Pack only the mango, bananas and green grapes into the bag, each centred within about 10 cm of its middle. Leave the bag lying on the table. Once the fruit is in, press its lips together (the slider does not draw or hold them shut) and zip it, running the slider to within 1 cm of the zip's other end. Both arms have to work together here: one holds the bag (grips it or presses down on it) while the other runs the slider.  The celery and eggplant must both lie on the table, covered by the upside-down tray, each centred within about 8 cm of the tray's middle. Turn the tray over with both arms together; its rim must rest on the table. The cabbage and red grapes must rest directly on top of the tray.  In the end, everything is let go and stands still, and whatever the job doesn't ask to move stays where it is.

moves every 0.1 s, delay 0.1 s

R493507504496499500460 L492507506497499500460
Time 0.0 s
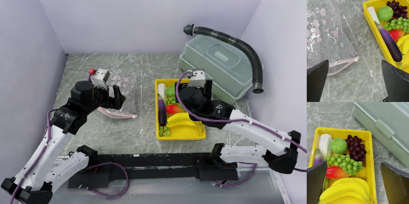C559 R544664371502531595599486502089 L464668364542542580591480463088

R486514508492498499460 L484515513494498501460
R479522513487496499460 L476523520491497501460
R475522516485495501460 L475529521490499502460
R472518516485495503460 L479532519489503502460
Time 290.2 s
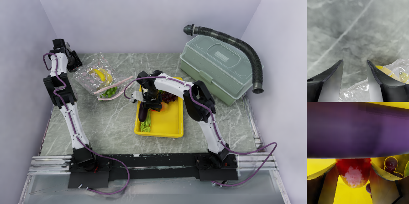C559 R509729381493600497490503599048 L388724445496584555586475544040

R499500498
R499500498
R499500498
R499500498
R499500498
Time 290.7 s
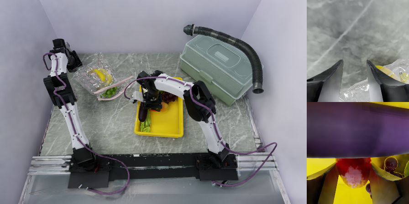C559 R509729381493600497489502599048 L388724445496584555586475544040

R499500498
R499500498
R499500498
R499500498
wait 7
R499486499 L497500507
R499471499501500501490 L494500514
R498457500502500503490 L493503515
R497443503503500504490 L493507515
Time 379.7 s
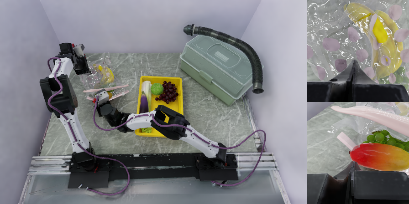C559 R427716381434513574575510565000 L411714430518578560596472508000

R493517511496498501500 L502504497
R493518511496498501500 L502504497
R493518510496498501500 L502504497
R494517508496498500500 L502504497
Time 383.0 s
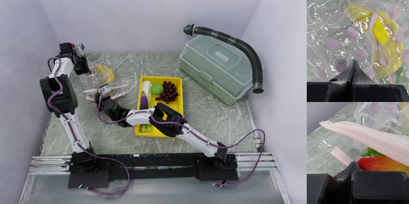C559 R424718388431509571571521567000 L411714430518578560596472508000

R520486497499502493500 L502504497
R526483488500501490500 L502504497
R530478479500500488500 L502504497
R524472482502500492500 L502504497
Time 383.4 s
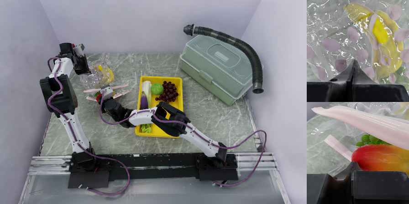C559 R432723385433520571574515566000 L411714430519578560596471507000

R523455483504496495500 L501504496
R526454483504493496500 L501504496
R526454483503491496500 L501503496
R527452488502487497500 L501504496
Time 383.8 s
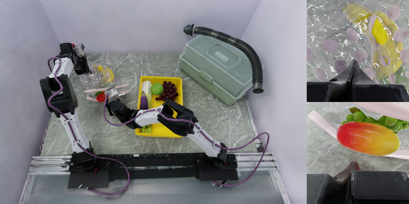C559 R443724382436530571575505566000 L411714430519578560596471507000

R521435499503485503500 L501503496
R508425502505487510500 L501504496
R492420502508489515500 L501504496
R477424497509491517500 L501504496
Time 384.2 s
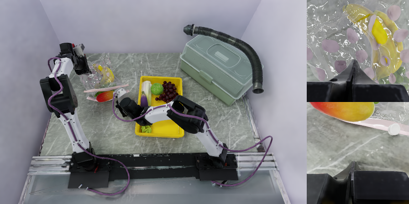C559 R458726384438544565572499569000 L411714430519578560596471507000

R473434491509491516500 L501504496
R489434495507489513500 L501503496
R490433496508489513500 L501503496
R505433502506487511500 L501503496
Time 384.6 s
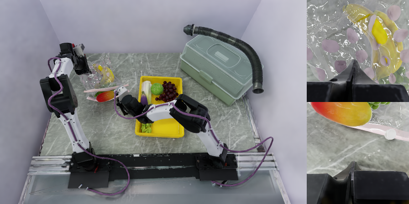C559 R459725381434545560567499574000 L411714430519578560596471507000

R515435511505486509500 L501504496
R527442516504485505500 L501504496
R517446513505488506500 L501504496
R512449513505485506500 L500496496
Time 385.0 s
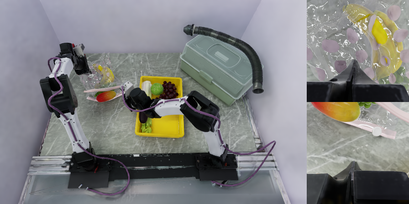C559 R467720386432548555562500578000 L411714430519578560596471507000

R510454515505483507500 L499488495
R515457520504480506500 L498480495
R511455520505485508500 L498480494
R509453524506485507500 L494476489498499500500
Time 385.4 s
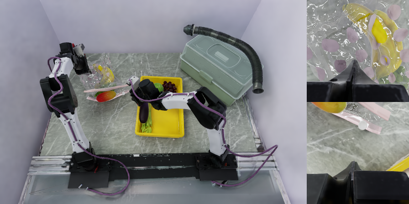C559 R475719391427552544553502585000 L411714430519579559595471508000

R508458527506484505500 L489471486500497500500
R512461535505482504500 L484467482501496500500
R508463532506486505500 L487467483501497500500
R493470533507486505500 L479467473501494500500
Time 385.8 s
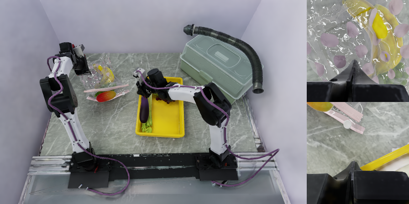C559 R484714402423553536545504589000 L410714427520581555595470510000

R478476530506486505500 L474467466502492500500
R466475537507485506500 L469467459503490500500
R474476529507488506500 L474467470504492501500
R477477530506490506500 L476469474505492501500
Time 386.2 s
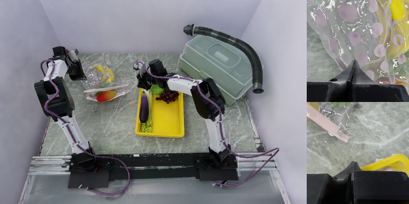C559 R480716410421554529538505593000 L405714417517583553593469518000

R475473533507491506500 L479471476506491502500
R470474543507491506500 L477475469505490502500
R474474534507492506500 L479471479507491502500
R474476530507492506500 L477476484507486505500
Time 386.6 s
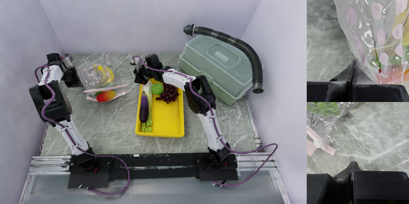C559 R474719422420555525533505594000 L401715405515586549590468528000

R472475528507492506500 L481486485506482506500
R473470525508492508500 L486487487505484506500
R474478519508494508500 L486489490505483506500
R478483510506495508500 L483487498507483508500
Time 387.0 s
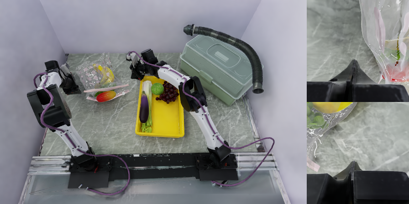C559 R469722428420556521530506595000 L400720398509588547587470540000

R477475511508495509500 L484484500508485508500
R475476511509496510500 L486485503508489507500
R476478508508496510500 L486483509510493507500
R475479507508497510500 L488484510510495506500
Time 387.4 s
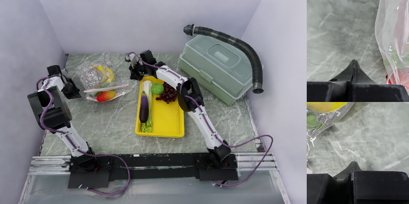C559 R467724430419554521529505596000 L399725395502589546583473549000

R476479507508497509500 L489482510510496506500
R476480506507497509500 L489481511510497505500
R477481504506497509500 L489481512509498505500
R477482503506497508500 L490482511509498505500
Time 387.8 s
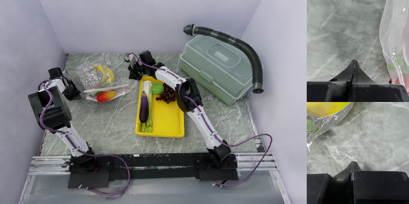C559 R465726432417552522528504596000 L399727395501588547582473550000

R477484502505497508500 L491484511508498505500
R475481503506497509500 L492487509507498505500
R476482502506497508500 L492486510507498505500
R477483500505497508500 L492485510507498504500
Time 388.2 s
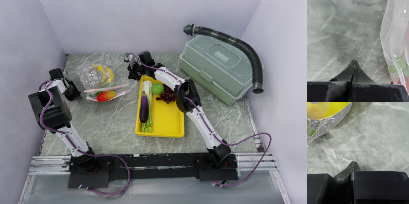C559 R463727433417550523528503596000 L399729395500588548582473550000

R479483498505497507500 L491483510507498504500
R481481498504497507500 L491482509506498504500
R482473500506497507500 L491482509506499504500
R483467502507498508500 L491483508506499504500
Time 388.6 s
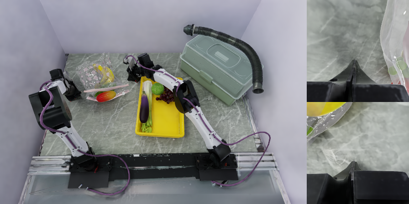C559 R462731432417552522528505596000 L399729396499587549582473550000

R483467502507498508500 L492483508506499504500
R483467502507498508500 L492483508506499503500
R485468502507498507500 L493484507505499503500
R488471503506498506500 L495485506504499502500
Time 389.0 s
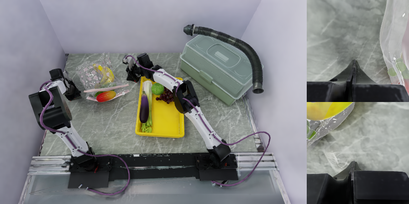C559 R461730431416550522528505596000 L398728396498586550582473550000

R493475504505498505500 L496487505504500502500
R498481504503499503500 L497491504
R501490503 L498494504
R503495501 L498497503
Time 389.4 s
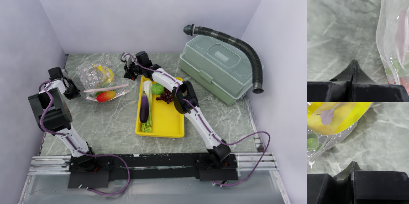C559 R457724432413544522525502597000 L398725397496585553583473549000

R504496501 L498499502
R504498501
R504498501 L500502499
R503498500 L500502499
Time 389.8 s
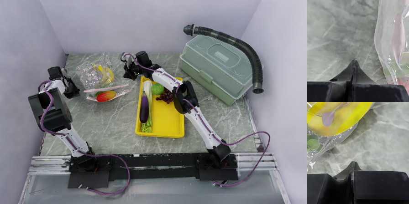C559 R457724432413544522525502597000 L397724398496584554583473549000

R502498500 L500502499
R502498499 L500502499
R501498500 L501502499
R501498500 L501502499
L501502499
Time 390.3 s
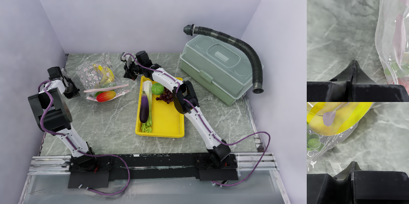C559 R457723432413545522525502597000 L397724398496584554583473549000

L501502499
R501503500 L501502499
R500503500 L501502499
R501503500 L501502499
R497505498 L505502502
R493506496 L509503504
R489507494 L513503506
R488509494 L514503507
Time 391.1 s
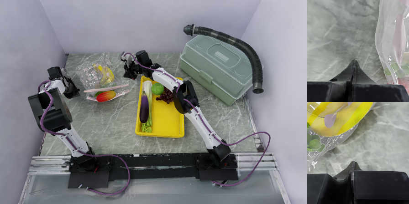C559 R457722432413544522525502597000 L397724398496584554583473549000

R486508493 L516502509
R485506492 L516501509
R485504493 L515499509
R484502492 L519497511
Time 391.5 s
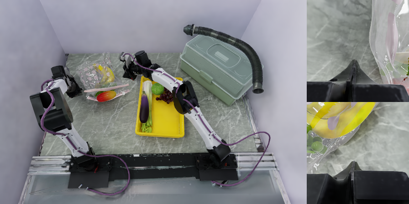C559 R457722431414545523526501597000 L400724400495584553583474549000

R483501490 L523495513
R482504488 L524495512
R483509486 L524495511499499497500
R485514486497499498500 L523496509499499497500
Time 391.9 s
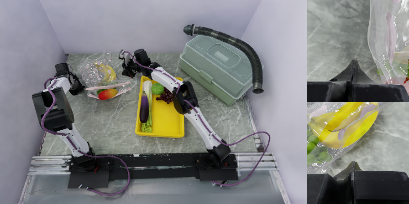C559 R454716432413542525527498596000 L404722403494584554584475549000

R488520486496499498500 L520497507499499497500
R489522486495499497500 L519499507499500496500
R489522485495499497500 L521498508499500496500
R488521485495499497500 L521498508500501496500
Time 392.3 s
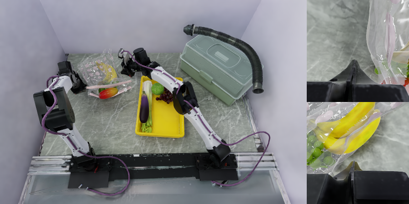C559 R454715432412541526527498596000 L405721404492584553583476550000

R488522485495499497500 L522499509500501496500
R487521484495498497500 L524499510500501495500
R488523483494498497500 L522499509500501495500
R488525483494498497500 L520500508500501495500
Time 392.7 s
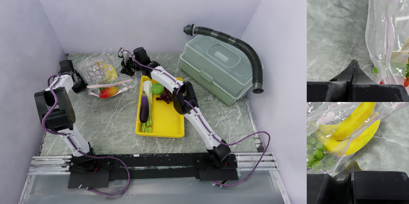C559 R454713433412540526527497596000 L407720405491584553583477551000

R489529483493498496500 L517502506500501495500
R489529483493498496500 L516503505500501495500
R490529483493498496500 L516503505500502495500
R492531485493498496500 L515503504500502496500
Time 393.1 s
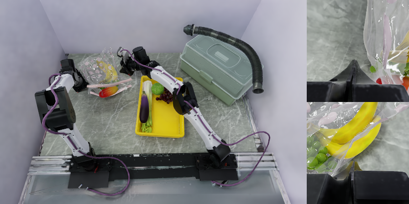C559 R453712432412540527528497596000 L408719406491584553583476551000

R494533487493498496500 L512505503500502496500
R494533487494498496500 L512505503500502496500
R494534487494498496500 L512505503500502496500
R502530491494498496500 L508505500500502496500
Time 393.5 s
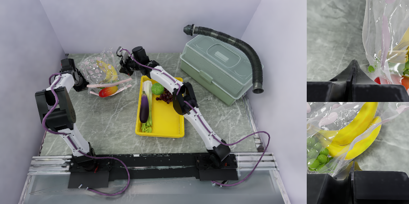C559 R453712432412540527528497596000 L408719406491584553582476551000

R510526495494497496500 L504504498500502496500
R517527499494497496500 L501506496500502496500
R524528503494497496500 L497507495500502496500
R523533502494497497500 L498511495500502497500
R518532500495497498500 L498514495499502498500
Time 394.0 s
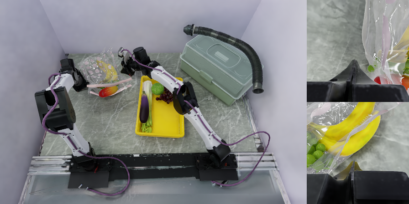C559 R456717433414543526529500596000 L408719406494584554582474551000

R508524498498497499500 L501515496
R501506502503498502500 L500516495
R496496505505499503500 L502516495
R493496504505499503500 L504515495
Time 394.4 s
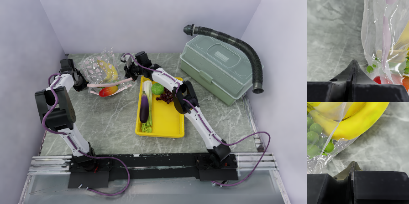C559 R458725430415548522527505596000 L409720407495583555582472550000

R491494502505499503500 L506512496
R489493502505499503500 L508508497
R488493503505499503500 L508507498
R489492504505500503500 L506506499
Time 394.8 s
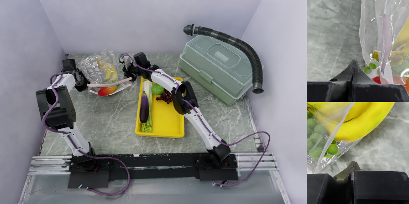C559 R456725428414548520525505597000 L411720408497584555583472548000

R492493506505501503500 L503506498
R494494507504501503500 L501505499
R494493506504501503500 L501503500
R492492505504501503500 L502502501
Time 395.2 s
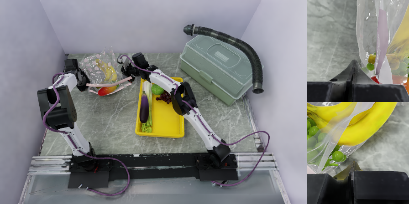C559 R454725428414547521526504597000 L413721408497584554583472549000

R491492505505500503500 L503501501
R492491504505500503500 L503501501
R491491504505499503500 L502501501
R491491503504499503500 L502501501
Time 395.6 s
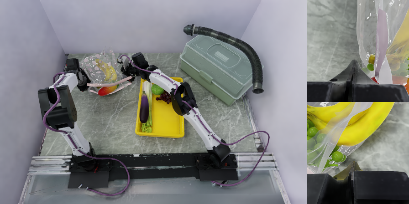C559 R454725428415548522527504596000 L413721408495585553583473550000

R491491502504498504500 L502501501
R492492502504498504500 L502501501
R492491501504498504500
R492492501504498504500
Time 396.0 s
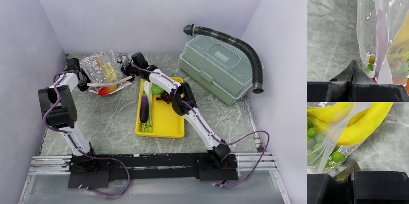C559 R454724429415548523528504596000 L413721408495585553583474550000

R493492501504498503500 L502500501
R494495499503498503500 L502499501
R495497498502498502500 L502499501
R496498497 L502499501
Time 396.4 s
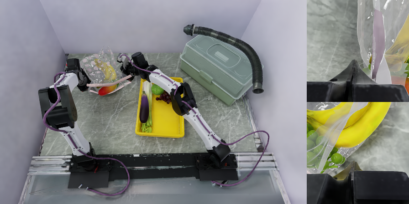C559 R453723430414545524528501596000 L413722408494585552582475551000

R497500496 L502498502
R497501496 L502498502
R498501495 L502498502
R497501488 L502498495
R497501482 L501498488
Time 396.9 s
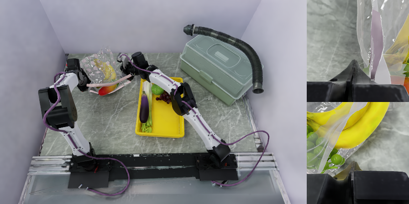C559 R453723430414544525528500596000 L413722408494585552582475551000

R496501475 L500499482
R495491469 L500499475
R495487466 L498496472
R494487465 L497495473
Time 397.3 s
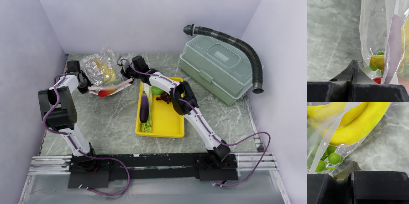C559 R453726426414544525527500596000 L414723403494586551582475552000

R494486472 L496494481503501500500
R495486475 L497494483503502500500
R496485476 L498494485504503500500
R497485475 L499494485504503499500
